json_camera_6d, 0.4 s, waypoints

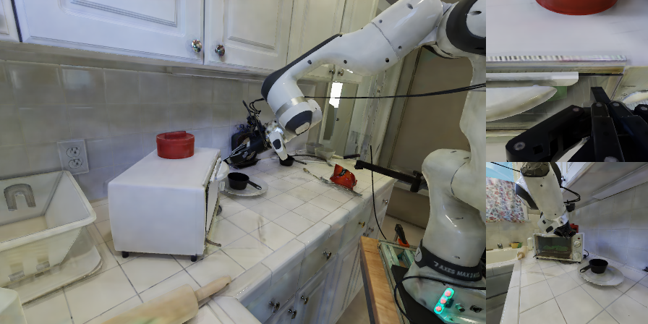R -63 2 802, -86 48 18, 3 -30 95, 0. Camera 435, 6 -95 -31
{"arm": {"position": [-0.063, 0.002, 0.802], "rotation": [-0.513, -0.822, -0.248, 0.026, -0.304, 0.952], "gripper": 0.000}}

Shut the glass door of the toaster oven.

{"arm": {"position": [-0.077, 0.008, 0.803], "rotation": [-0.526, -0.811, -0.258, 0.014, -0.312, 0.950], "gripper": 0.000}}
